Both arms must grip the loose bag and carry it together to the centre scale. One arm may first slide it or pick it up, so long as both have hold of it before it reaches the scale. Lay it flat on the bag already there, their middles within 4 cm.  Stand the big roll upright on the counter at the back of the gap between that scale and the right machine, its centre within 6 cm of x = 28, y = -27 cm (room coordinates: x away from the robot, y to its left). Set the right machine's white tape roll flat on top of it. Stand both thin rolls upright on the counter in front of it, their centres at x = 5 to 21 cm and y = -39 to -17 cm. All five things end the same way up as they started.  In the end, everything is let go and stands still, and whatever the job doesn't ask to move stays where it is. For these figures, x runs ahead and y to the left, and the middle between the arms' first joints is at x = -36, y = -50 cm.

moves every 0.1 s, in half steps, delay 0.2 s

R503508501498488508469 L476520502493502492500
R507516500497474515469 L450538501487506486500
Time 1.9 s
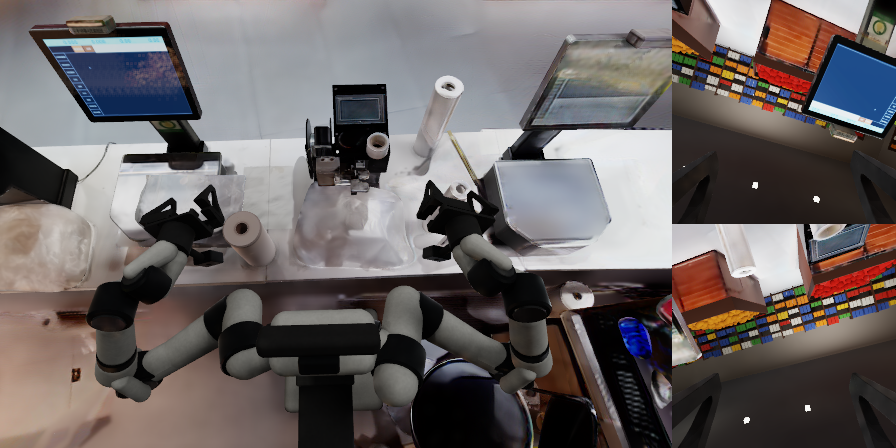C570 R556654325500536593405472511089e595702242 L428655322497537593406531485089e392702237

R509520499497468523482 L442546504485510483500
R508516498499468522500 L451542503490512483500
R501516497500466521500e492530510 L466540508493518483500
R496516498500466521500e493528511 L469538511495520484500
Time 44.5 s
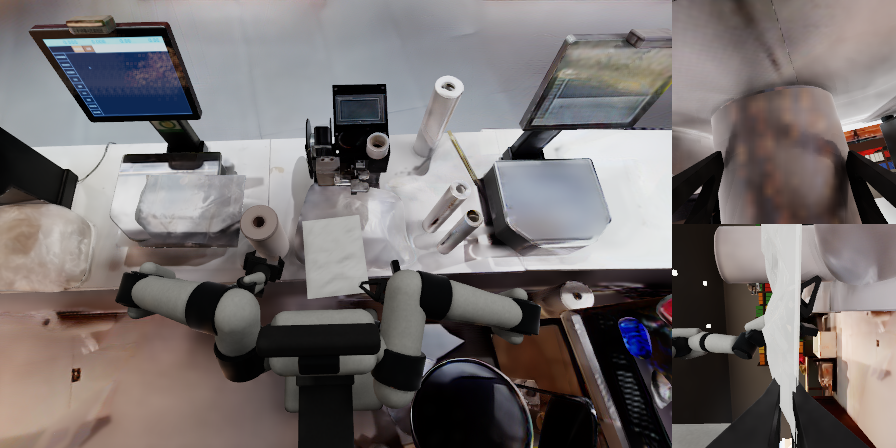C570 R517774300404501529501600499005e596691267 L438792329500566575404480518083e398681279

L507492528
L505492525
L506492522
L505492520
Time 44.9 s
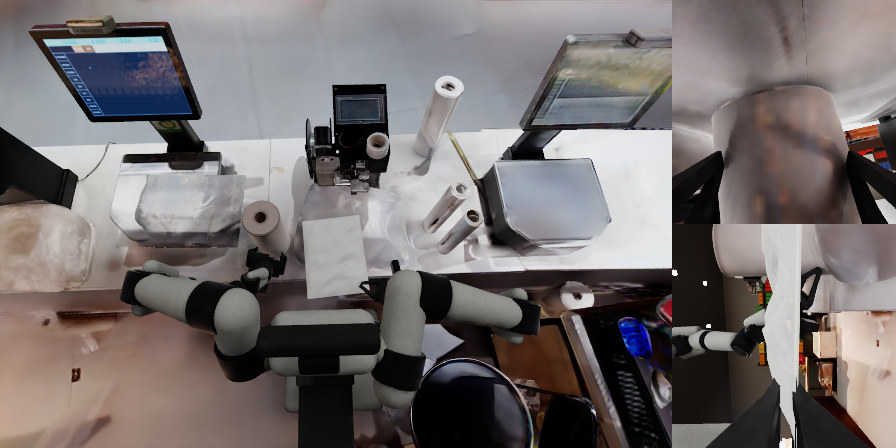C570 R517774300404501529501600499005e596691267 L440792333498566575403480515083e398683280

L504492519
L503492517
L503492517
L504492514
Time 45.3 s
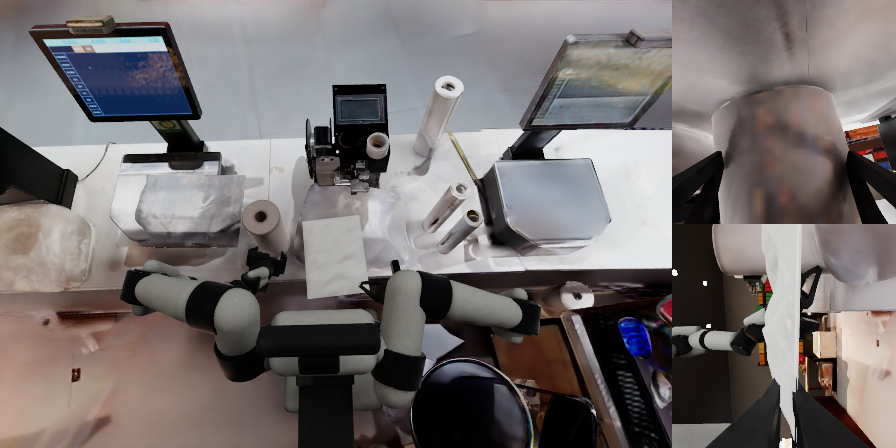C570 R517774300404501529501600499005e596691267 L440792333498566575403480514083e399683281

L502494511
L501494509
L502494508
L501494506
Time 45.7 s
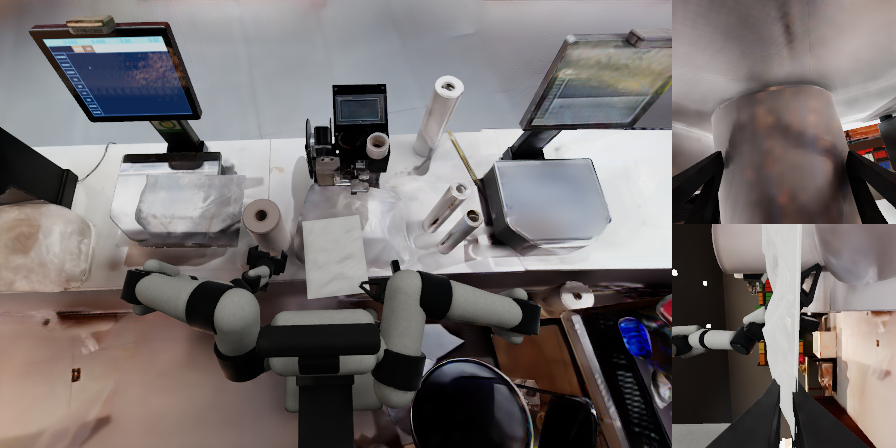C570 R517774300404501529501600499005e596691267 L440792334497566575403480514083e399683281

L501494506
L500496504
L499496503
hold
hold
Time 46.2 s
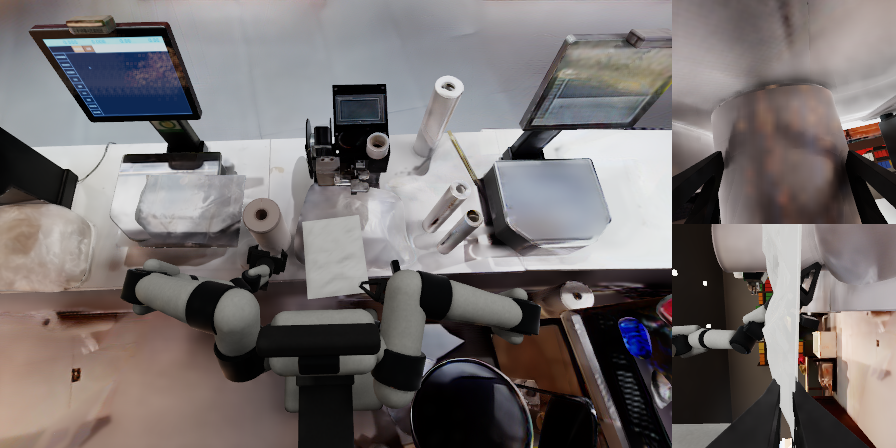C570 R517774300404501529501600499005e596691267 L440791335498566575403480514083e399683281

L499498505501496502500
L500498507
L501500513502494499500
L503502517502492499500
L506502522500490500500
L505506525499490498500
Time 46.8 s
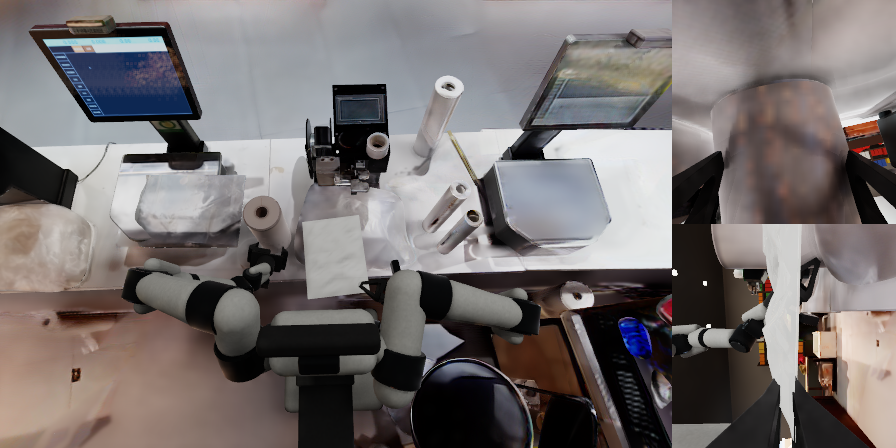C570 R517774300404501529501600499005e596691267 L441790337496565576403480512083e399683282

L503506526500488500500
L502510524498488501500
L500512521497490499500
L497512523498492501500
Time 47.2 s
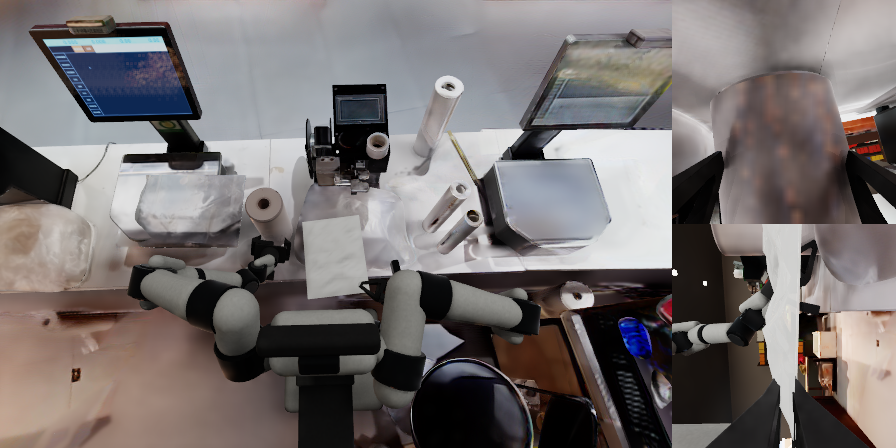C570 R517774300404501529501600499005e596691267 L443789344492563577402481505083e401685284

L494514522497494502500
L494514522495494503500
L494514522496496500500
L494514522
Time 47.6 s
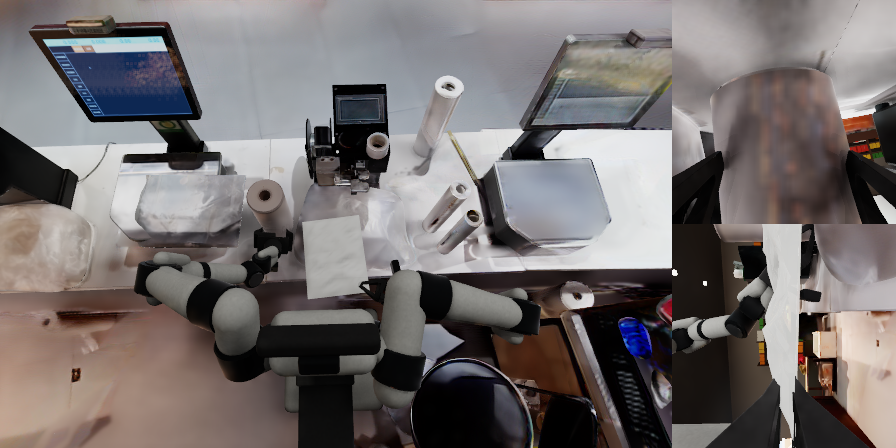C570 R517774300404501529501600499005e596691267 L443788352489562578402482500083e402686286

L493514523497498502500
L494514522497496502500
L494514522496496500500
L494516522496496500500
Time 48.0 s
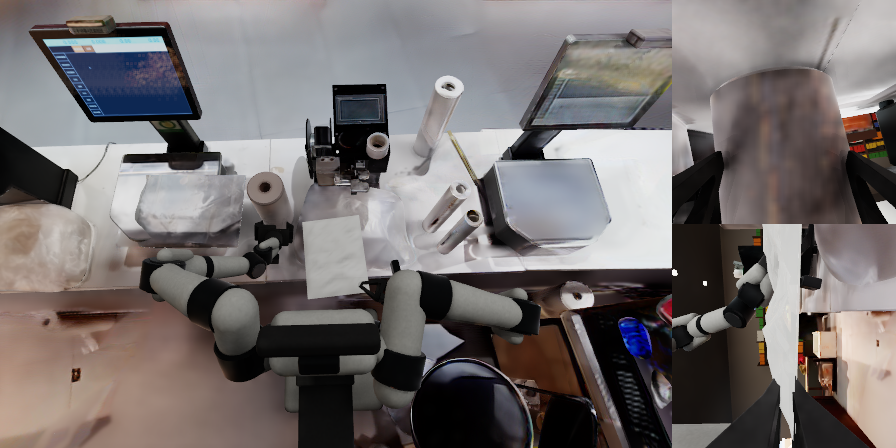C570 R517774300404501529501600499005e596691267 L443788359487561578402482498083e404688288

L494516522e504518502
L496516521494498501500e504518502
L494518517494498501500
L493520516494496501500
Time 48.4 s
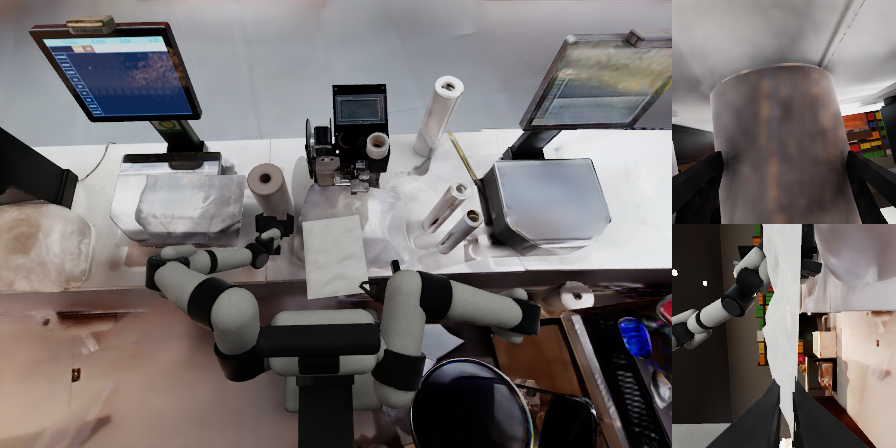C570 R517774300404501529501600499005e596691267 L443788366486561578402483495083e405689290

L495518519
L495516519496498500500
L493516520
L490518519
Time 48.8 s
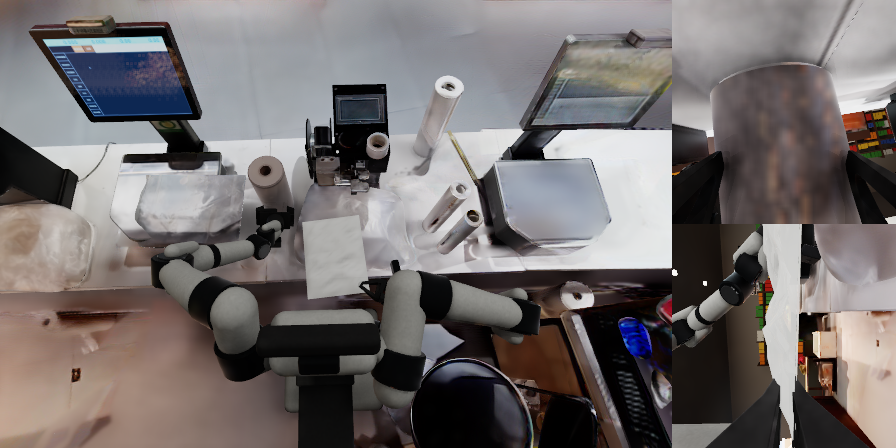C570 R517774300404501529501600499005e596691267 L443787373485561578402483494083e407691292

L490518519
L488520519
L488520519496498500500
L487520517e505520501
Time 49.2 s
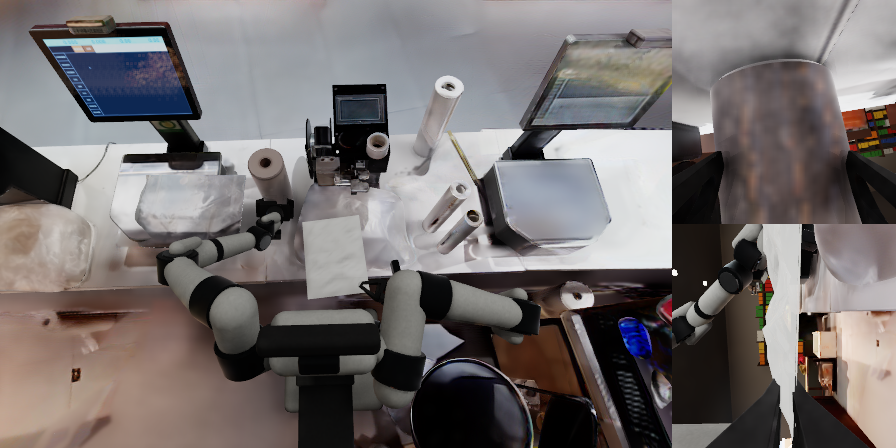C570 R517774300404501529501600499005e596691267 L442787380485560578402484494083e409692294

L486522515
L484522516
L483522515497500502500
L482522517
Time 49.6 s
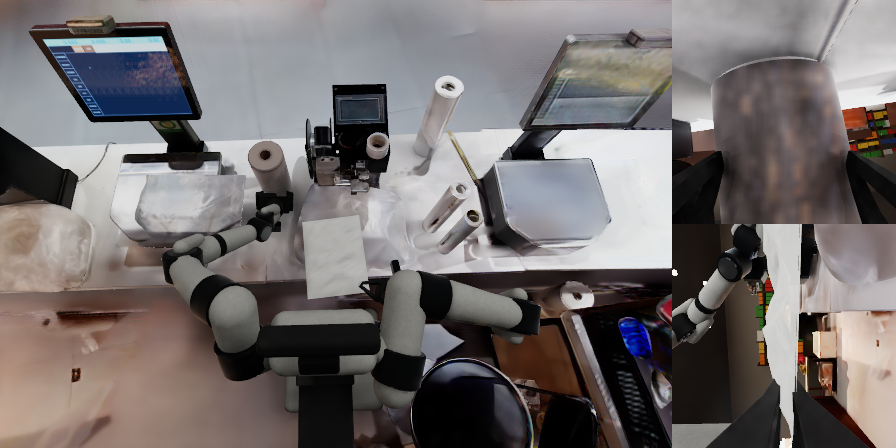C570 R517774300404501529501600499005e596691267 L442787388486560579401485494083e411695296

L486524513
L485522511494498501500
L490522506494500501500
L488522503494500501500
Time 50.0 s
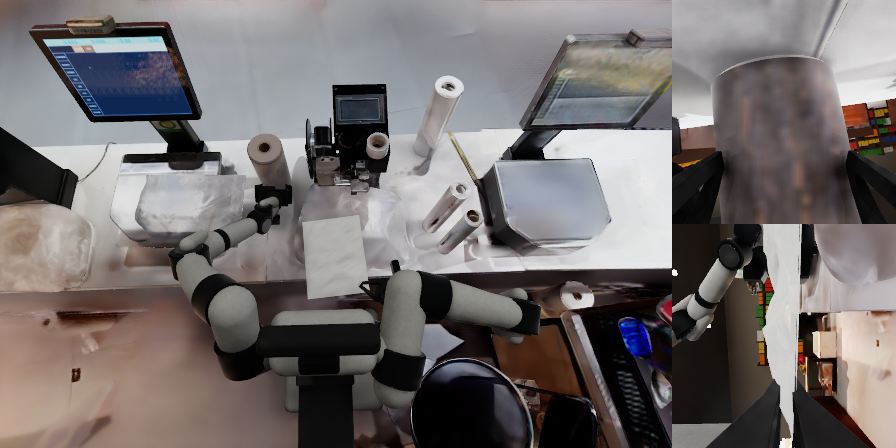C570 R517774300404501529501600499005e596691267 L440786394486559579401485494083e414696298

L491524496494500501500
L490522492494498501500
L490524487495498503500
L491524484495500503500
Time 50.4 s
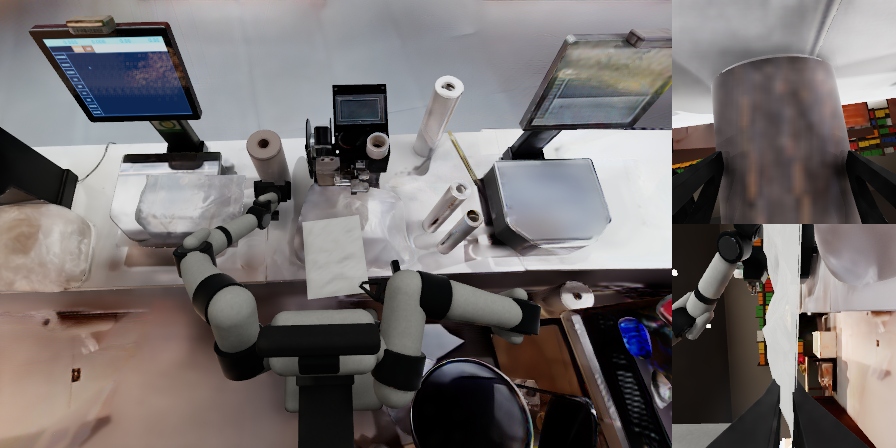C570 R517774300404501529501600499005e596691267 L440786398487559579401486494083e416697300

L490524483494500501500
L492524482494500501500
L492524482494498501500
L494520485
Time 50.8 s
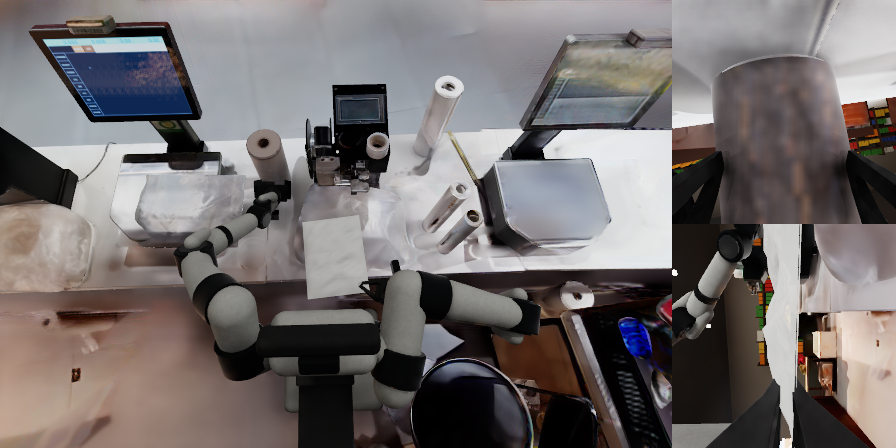C570 R517774300404501529501600499005e596691267 L440786398486559579401485494083e417697300

L495518487
L497516488
L500508493
L503502498
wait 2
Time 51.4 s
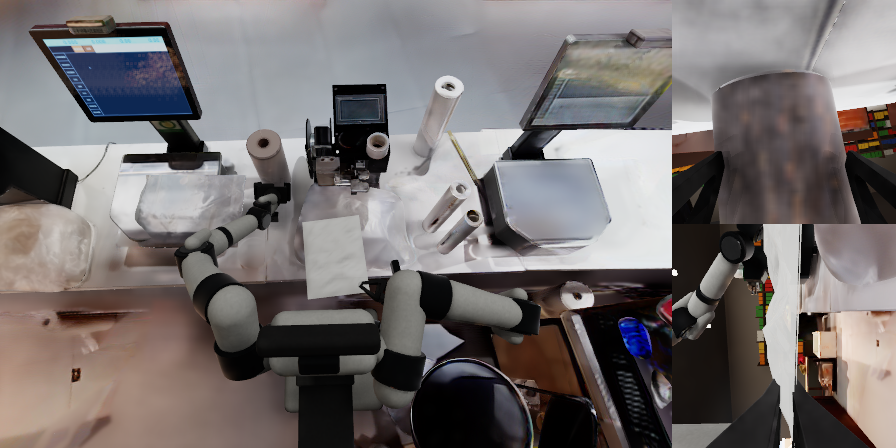C570 R517774300404501529501600499005e596691267 L439788397486560578401485494082e416698299

L506498494
L507494489499502498500
L512490477501504495500
L514486469503504494500
L515476466505502488500
L515470466506500483500
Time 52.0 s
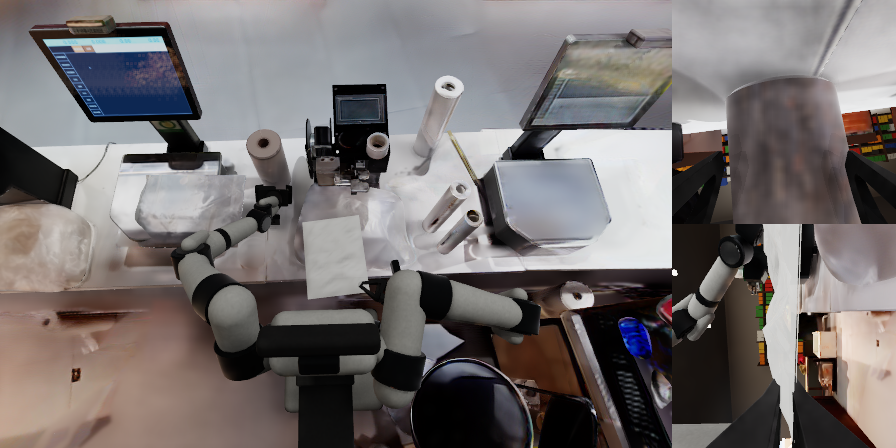C570 R517774300404501529501600499005e596691267 L441788393489561578401488496082e414697298

L510456478511490468500
L504452484514482457500
L503452485515480450500
L502454487515480450500
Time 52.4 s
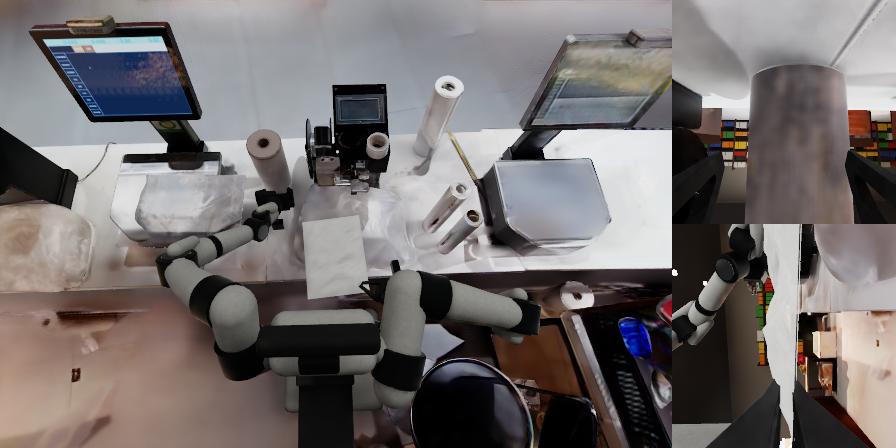C570 R517774300404501529501600499005e596691267 L445781387496558581401505491082e408694293

L501452490513478451500e471516462
L503450489513478451500e473518462
L504452486515480450500
L500458484513480451500
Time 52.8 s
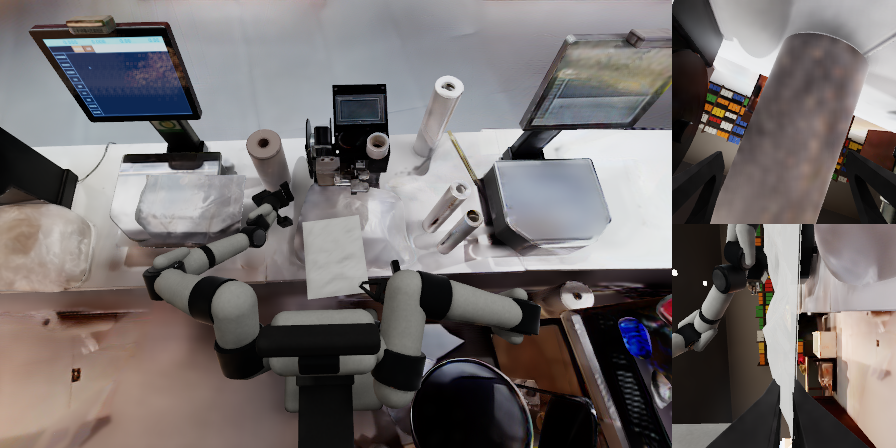C570 R517774300404501529501600499005e596691267 L446771385503551586411541479082e402695286

L501454486514478452500
L501450486516478451500
L496456477515482450500
L488464472515484450500
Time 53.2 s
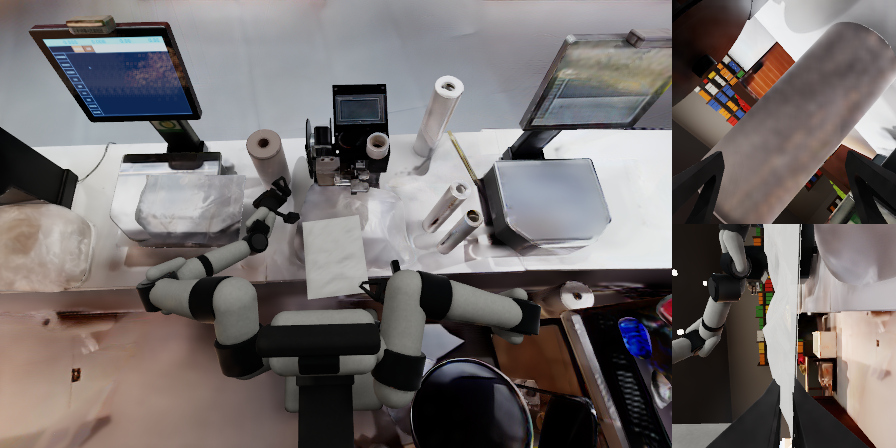C570 R517774300404501529501600499005e596691267 L448761382506541591435571473082e398698280

L481470463515486450500e479524448
L478474458515490450500e477526441
L473484446515492450500
L474494439515494450500
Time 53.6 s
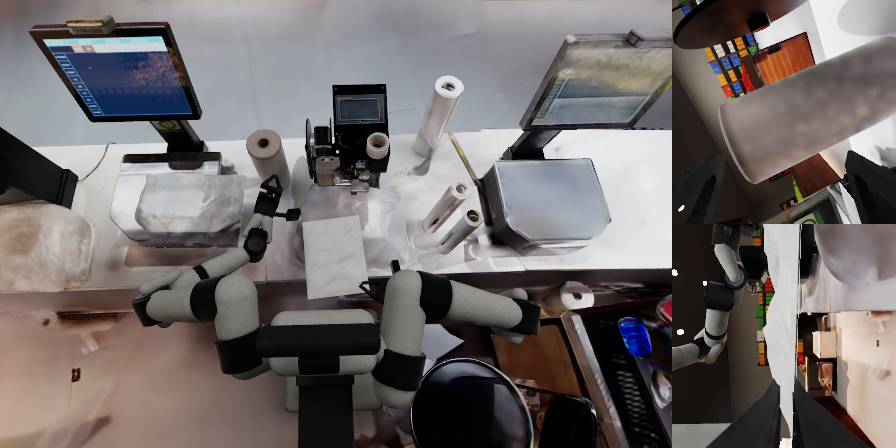C570 R517774300404501529501600499005e596691267 L446752378509527596470593477082e395702272

R493494504500502500496 L469492435513498458500
R488486507499504498496 L462492432509502467500e480536391
R474472520497508499496 L460514412501514486500
R469464530495514499496 L464536394492524498500e483492376
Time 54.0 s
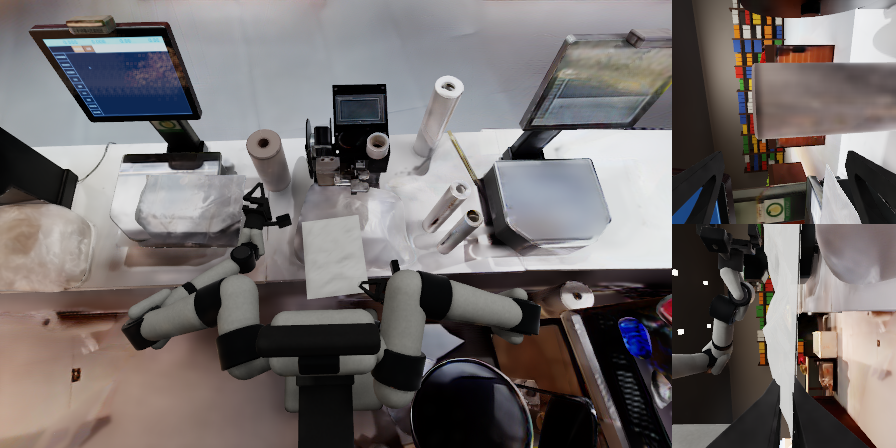C570 R516773300404501528500600499005e596690267 L440745369513511599502599489082e391705259

R455454538493518500496 L461536382490532503500e537542309
R443446540491520501496 L468528366491542505500e611600269
R428446540491520501496 L457528351491540505500e672638268
R419452536493520500496 L421542349489528509500e668608316
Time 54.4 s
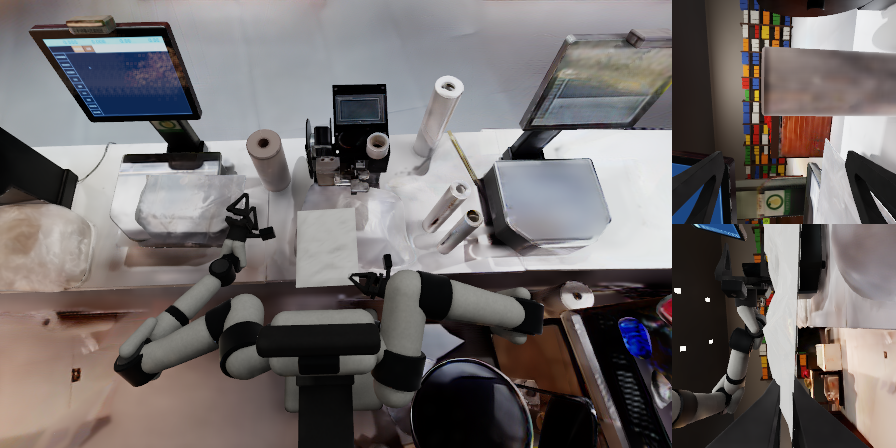C570 R507764306407502537500600495005e596688267 L433745358525508597504600491082e392711240

R405458528493520500496 L414540376490516511500e630568389
R394458520492518502496 L436524417496508505500e576532451
R392464517491518505496e471592503 L475506461499506503500
R392470514491518505496e460608503 L480498482502504503500
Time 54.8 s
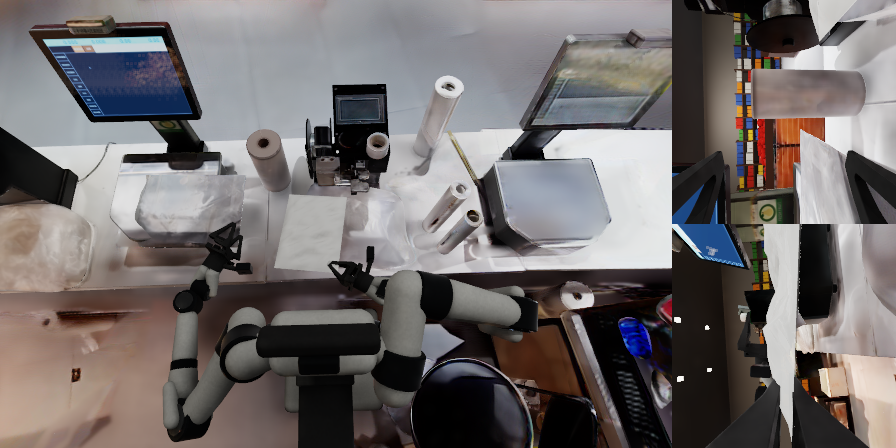C570 R490755313413505550501600491005e595693268 L423749335543513589499599486082e414727212

R401478514493512504496 L488500491e525520504
R410482513496504505496 L494502497e536530507
R426490516 L495496503
R436498517 L495500503
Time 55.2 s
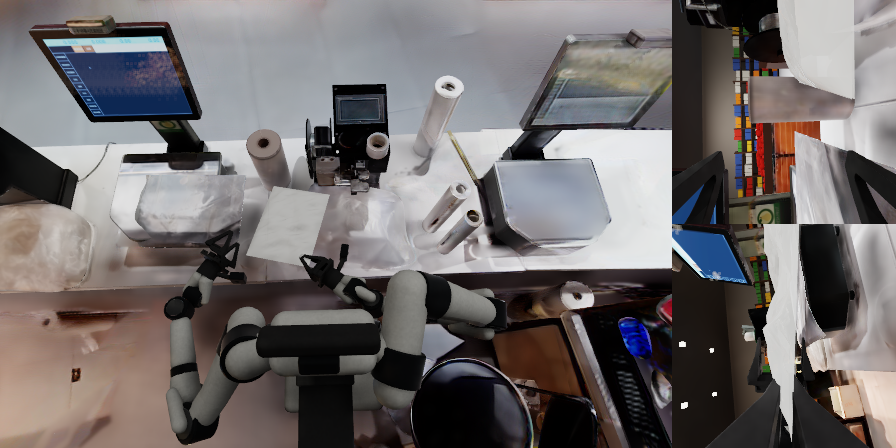C570 R470749317419506558497599486005e587711271 L421750331547514587497599486082e418729211

R449500516 L498504501e529524511
R459500513 Le538530513
R472502507 L497498502
R482504506
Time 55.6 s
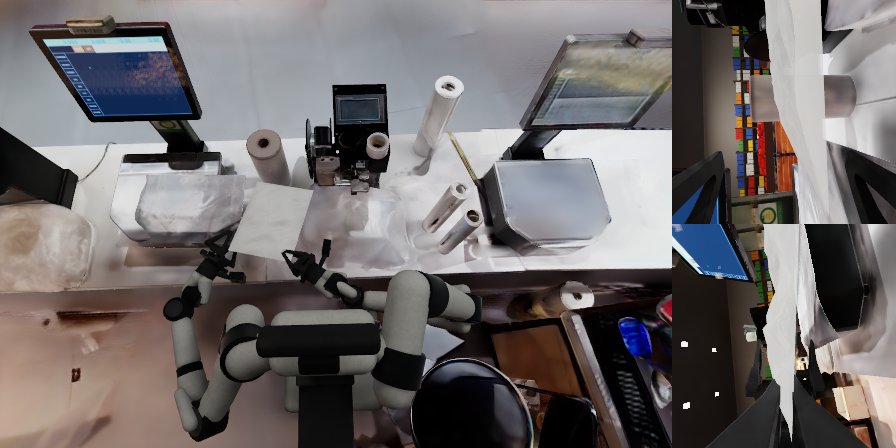C570 R458748320419505558497599486005e578720275 L421749331547514587496599487082e422733212

R493504504 Le527520510
R499506503 Le528520512
R503506501
R503506501
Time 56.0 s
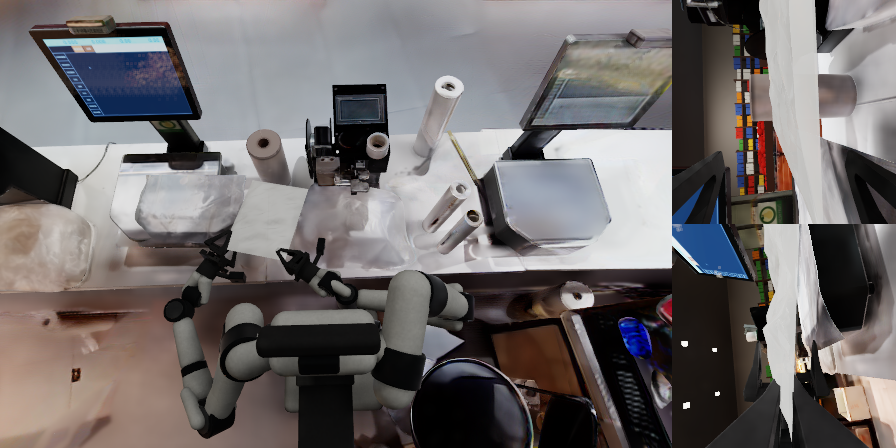C570 R455748321418505558496599486005e575723276 L421749331547513587497599487082e425735213

hold
hold
hold
hold
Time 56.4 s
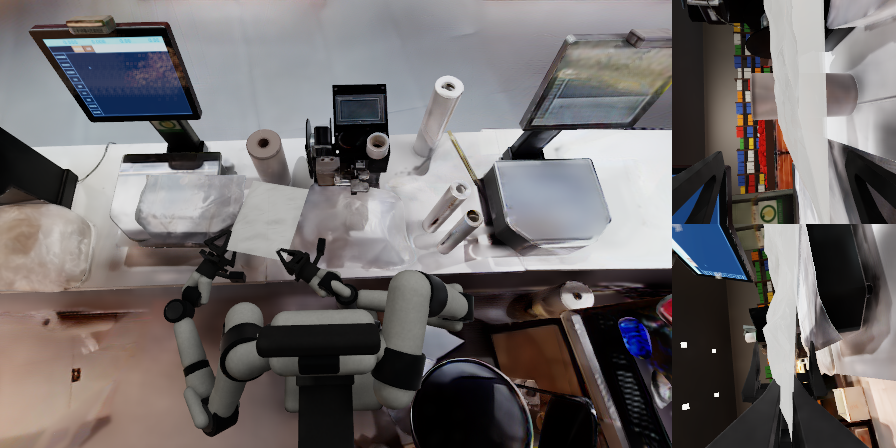C570 R455749321419505558497599486005e575723276 L421749331547513588497599487082e427737214

hold
hold
L498500492500500500460
L495498487500500500460
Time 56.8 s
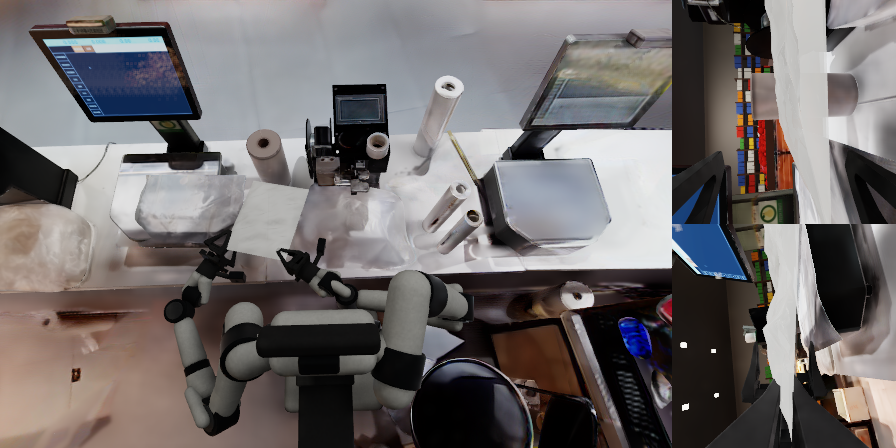C570 R455749321419505558497599486005e575723276 L421749331546513588497599487082e428737214

L496498489500498500460e519510501
L499500494499498498460e518510503
L499496498501500497469
L499490503503500498486
